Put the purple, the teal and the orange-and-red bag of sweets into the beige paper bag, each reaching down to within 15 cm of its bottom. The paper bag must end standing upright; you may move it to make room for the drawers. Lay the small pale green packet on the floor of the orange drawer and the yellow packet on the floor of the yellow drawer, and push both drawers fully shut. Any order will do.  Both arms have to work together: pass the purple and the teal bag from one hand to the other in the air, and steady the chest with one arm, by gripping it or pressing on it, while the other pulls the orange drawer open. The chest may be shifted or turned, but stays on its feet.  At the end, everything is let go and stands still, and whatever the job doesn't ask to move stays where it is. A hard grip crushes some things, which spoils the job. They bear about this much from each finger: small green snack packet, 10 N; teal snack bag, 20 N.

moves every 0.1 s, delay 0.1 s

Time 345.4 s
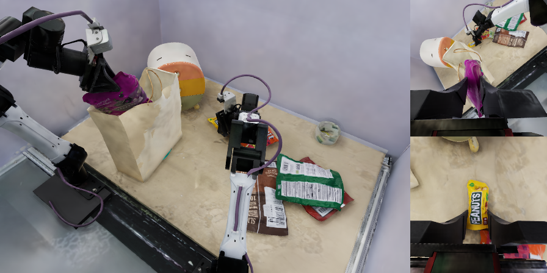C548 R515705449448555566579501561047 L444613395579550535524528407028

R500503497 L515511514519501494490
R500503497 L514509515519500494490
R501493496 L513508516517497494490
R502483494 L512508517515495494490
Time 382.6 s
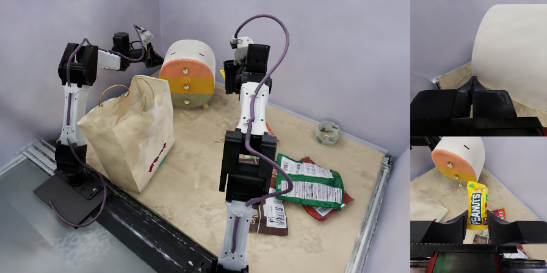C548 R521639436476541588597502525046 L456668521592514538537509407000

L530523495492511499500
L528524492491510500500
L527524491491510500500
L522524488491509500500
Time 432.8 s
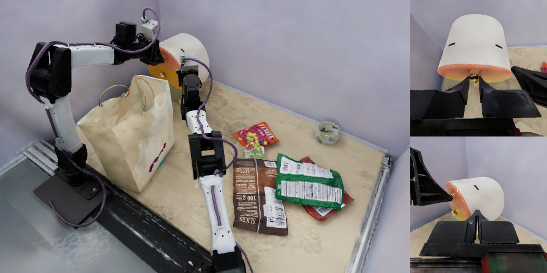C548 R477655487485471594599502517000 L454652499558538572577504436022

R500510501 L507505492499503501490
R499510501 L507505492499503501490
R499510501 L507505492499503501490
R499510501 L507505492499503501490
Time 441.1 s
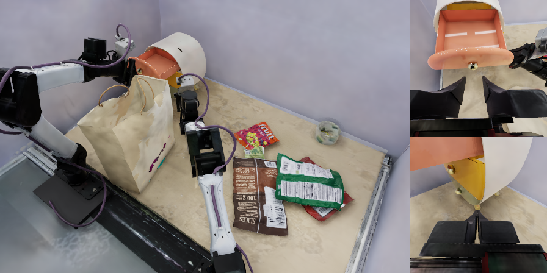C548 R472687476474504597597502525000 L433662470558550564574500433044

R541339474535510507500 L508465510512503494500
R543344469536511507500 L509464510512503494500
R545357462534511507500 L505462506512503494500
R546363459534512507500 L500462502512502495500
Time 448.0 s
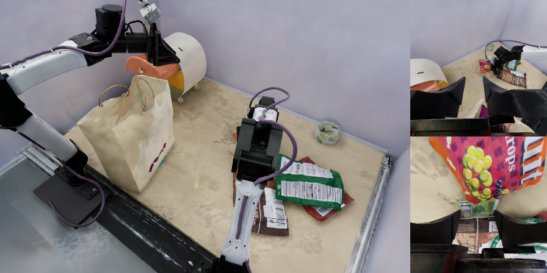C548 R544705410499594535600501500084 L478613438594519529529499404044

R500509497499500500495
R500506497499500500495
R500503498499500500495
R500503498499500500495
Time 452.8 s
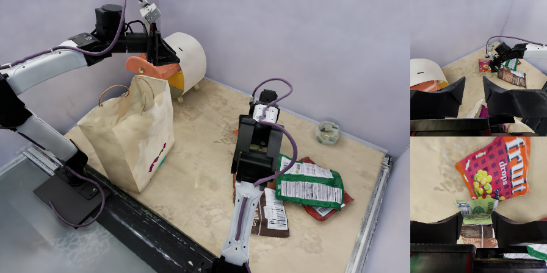C548 R539693422490584554598517492070 L478613438594519529529499404044

R447371538527524546500
R442368537527524549500
R438366537528524551500
R437362538530525551500
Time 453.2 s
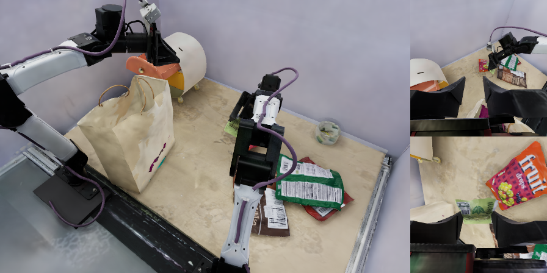C548 R525673430474568569577558472070 L478613438594519529529499404044

R437362536530525552500
R439362534530525552500
R444361533531525551500
R450360530531526550500
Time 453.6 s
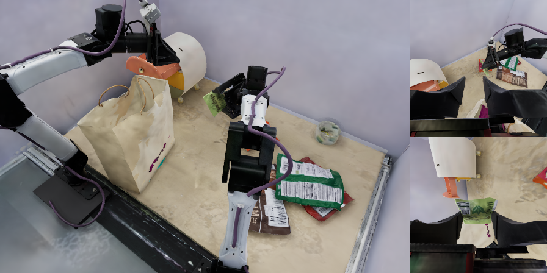C548 R505653439467545583533588466070 L478613438594519529529499404044

R463368524530524542500
R475376518528523535500
R492393508525518523500
R504409501522514514500
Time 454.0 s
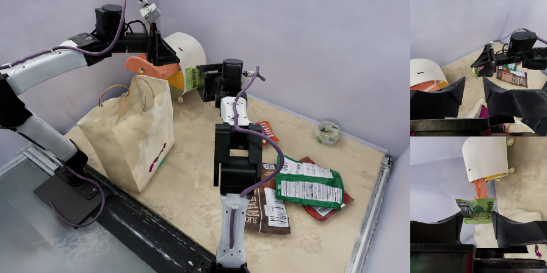C548 R490638447471526592495596471070 L478613438594519529529499404044

R510419495520510507500
R510425493519507503500
R508428491519506501500
R507429490519505500500
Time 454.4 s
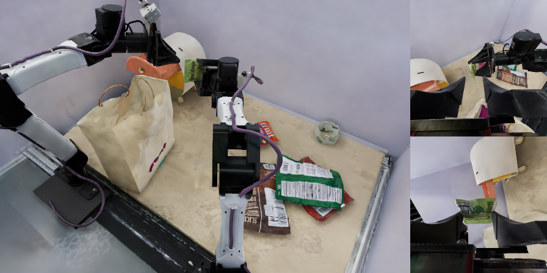C548 R491635449474523594487595473070 L478613438594519529529499404044

R506432490518504500500
R504442490515502499500
R502459493511501499500
R500480497505500499500
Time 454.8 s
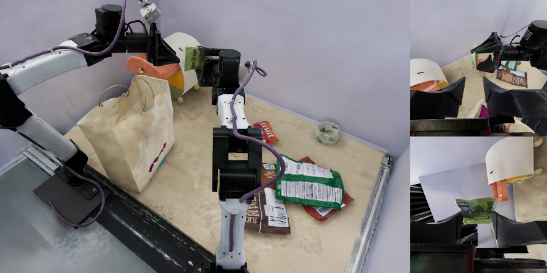C548 R493619446478509597486598488070 L478613438594519529529499404044

R500497501
R500507502
R500509502
R500508502
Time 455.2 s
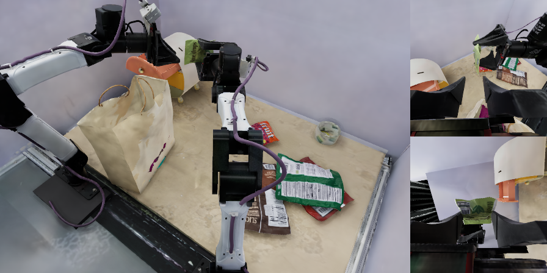C548 R493616446478506597486599491070 L478613438594519529529499404044

R499508502
R499509502
R499510502
R499510502
R499509502
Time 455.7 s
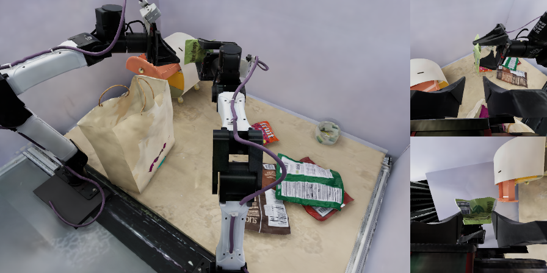C548 R493616446478507597487599490070 L478613438594519529529499404044

R499507502
R500506502
R499506502
R499504502
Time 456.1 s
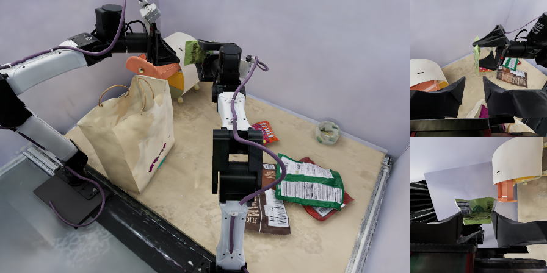C548 R493618446478508597487599489070 L478613438594519529529499404044

hold
hold
hold
R500498499
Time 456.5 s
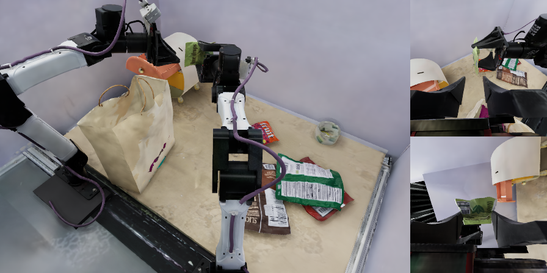C548 R493618447478508597487599489070 L478613438594519529529499404044

L513503500504498501500
L526505499508495502500
L534506502508494502500
L535508511507493502500
L530507522505493501500
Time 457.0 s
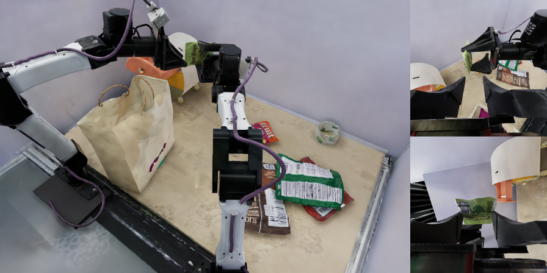C548 R493618447478508597487599489070 L487615434594520529528505404044

L527502525504493499500
L519498517503496498500
L512495510502498498500
L506495506502499498500
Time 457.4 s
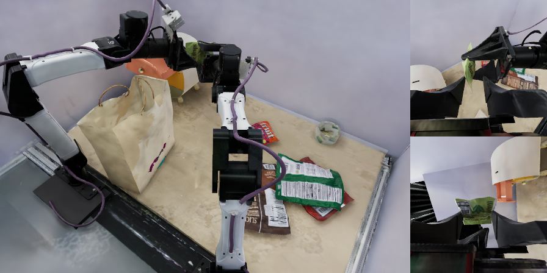C548 R493618447478508597487599489070 L492618440592521534533507406044

L504495505
L504497504501499499495
L504499504501499499495
L504499504501499499495
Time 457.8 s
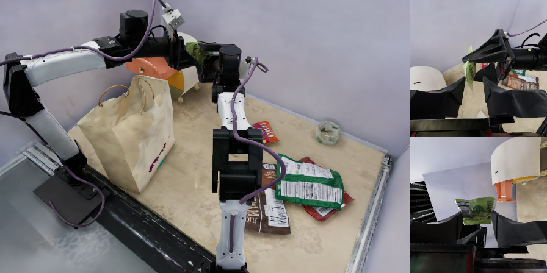C548 R493618447478508597487599489070 L493616440592519535534508406040

L503501503500499499495
L502501501500500500495
L501500500500500500495
L500500499500500500495
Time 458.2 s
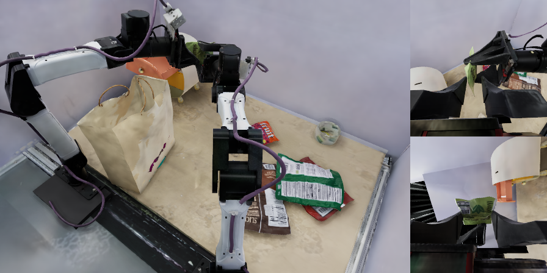C548 R493618447478508597487599489070 L493616441592518535535508407035

L500500499500500500495
L500500499500500500495
L500500500500500500495
L500500500500500500495
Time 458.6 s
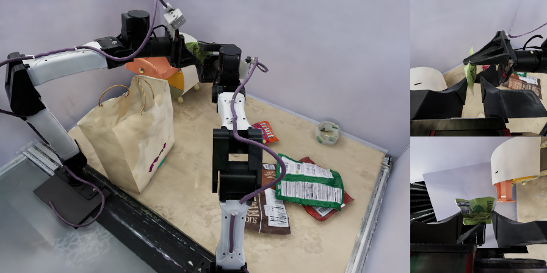C548 R493618447478508597487599489070 L493616441592518535534508406028

L500500500500500500495
L500500500500500500495
L500500500500500500495
L500500500500500500495
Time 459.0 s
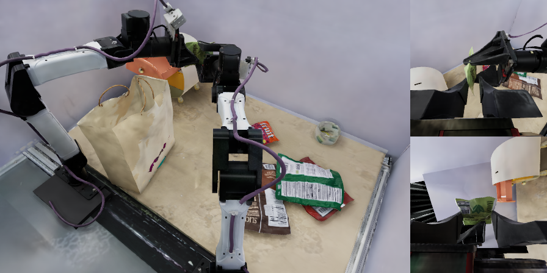C548 R493618447478508597487599489070 L493616441592518536535508407022

L500500499500501500495
L500500499500501500495
L500501499500501500495
L500501499499501500495
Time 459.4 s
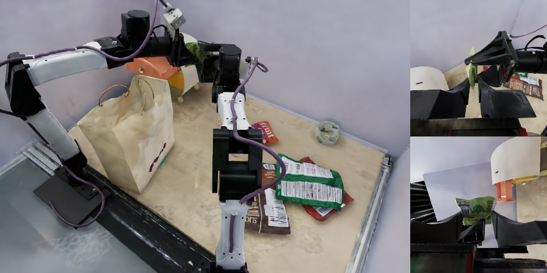C548 R493618447478508597487599489070 L493616442591518537536509407016

L500500498499501500495
L500501498499501500495
L501501497
L501501497
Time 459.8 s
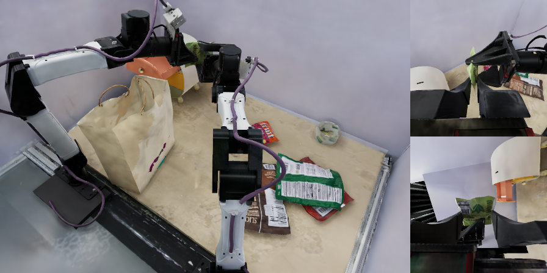C548 R493618447478508597487599489069 L493616442591518537536509407011

L501501497
L501501497
L501501497
L501501497
L501501497
L501500498
L501501498
L501501498
L501501498
L501500498
L501501498
L500501498
L500501498
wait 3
R500500500500500500519
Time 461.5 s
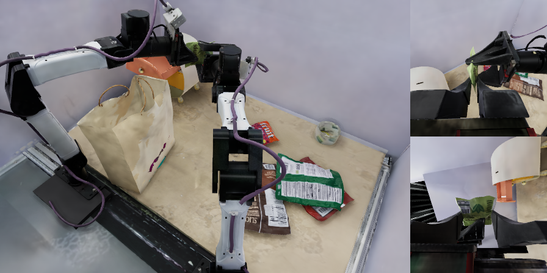C548 R493618447478508597487599489069 L493616442591518537536509407011

R500500500500500500519
R500500500500500500515
L497501506
R500502500 L495500511501495500500
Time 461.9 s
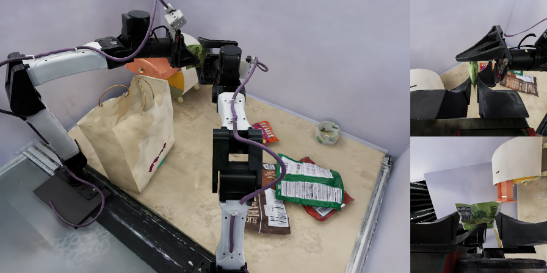C548 R493618447478507597487599490087 L495616438593519531530507405011

R500502500 L495500511501495500500
R500502500 L496500509501495500500
R503502489 L496500509501496500500
R506501477 L497500508501496500500
R510500461 L497500506
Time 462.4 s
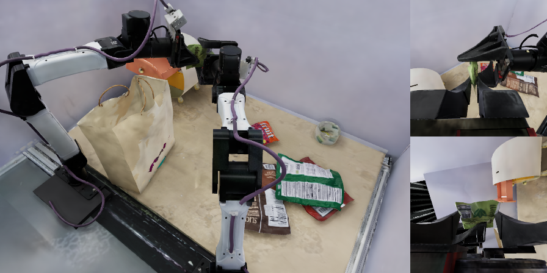C548 R493620444478509597487598488087 L494616439593519533532507406011

R512492451 L498499504
R514506460496498488495 L491497502
R514520474491496476495 L485496496
R515541487483494462495 L478498502494495498500
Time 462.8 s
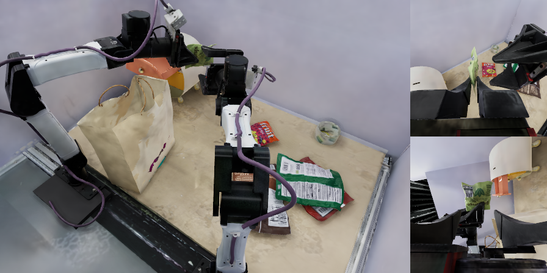C548 R497616431479509597493599489084 L493617441591519536535508407011

R515562491475493454495 L473500507486489497500
R517568489471492449495 L465505519474480495500
R520575488469492447495 L459515527463473494500
R523586488466494446495 L453519532456468492500
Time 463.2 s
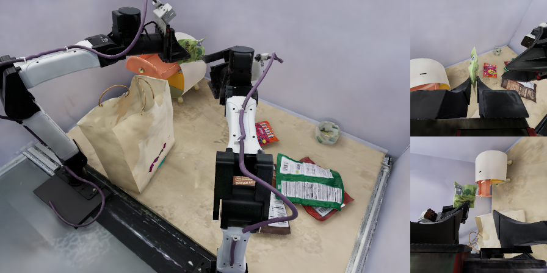C548 R501623427483531594535591476079 L484616447586521547549492413011

R526592486465495445495 L450516533452465490500
R524591483464495444495 L449510532452464488500
R524584481465494443495 L451509531451464488500
R527576481467494442495 L453517531449464489500
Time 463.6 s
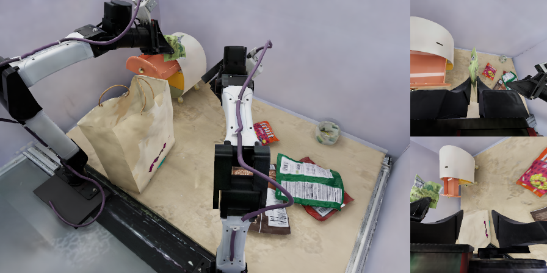C548 R507643424502558581572556459072 L467616461569534564572455447011

R531571481468495442495 L454527529446464490500
R534568481468495442495 L453531526445464490500
R535564481469496442495 L452530523444464490500
R535562481469496442495 L454527519446466489500
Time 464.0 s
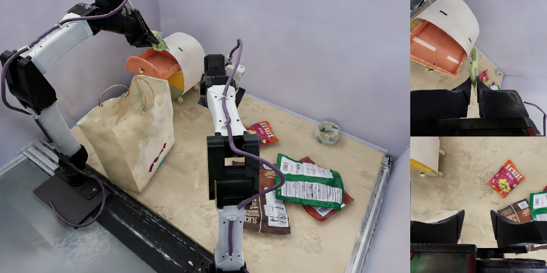C548 R512659420529568568590504457066 L451621478547557567576435503011

R535562479469496441495 L458526514447468489500
R535562479469496441495 L471534507454474490500
R534559481470496440495 L483540503460480491500
R532551484472497442495 L500547497470489494500
